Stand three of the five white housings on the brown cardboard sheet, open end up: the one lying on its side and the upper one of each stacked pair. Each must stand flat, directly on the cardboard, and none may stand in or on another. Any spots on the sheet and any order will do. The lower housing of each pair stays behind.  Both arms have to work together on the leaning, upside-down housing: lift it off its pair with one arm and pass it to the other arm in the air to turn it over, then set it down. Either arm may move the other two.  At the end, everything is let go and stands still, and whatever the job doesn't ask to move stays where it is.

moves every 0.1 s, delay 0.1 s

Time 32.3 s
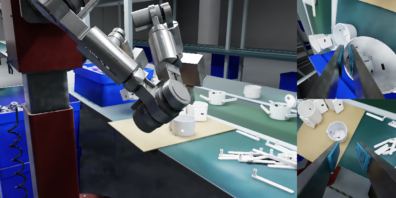C515 R530560466525587543583503444033e510537386 L495569559533582546449557435009e421535554

L517485453476513493491e503495514
L513478451477514493491e503494514
L508474452479514494491e503494513
L504473459482512495491e502494511
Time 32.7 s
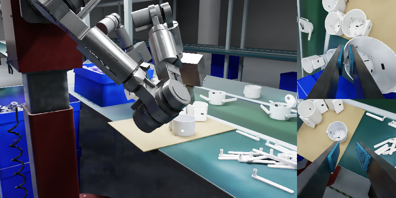C515 R530560466525587543583503444033e510537386 L500562541545588513442540430009e422533558

L501476469487510495491e502496508
L500485481493506497491e500498505
L500495493497502499491e501499502
hold
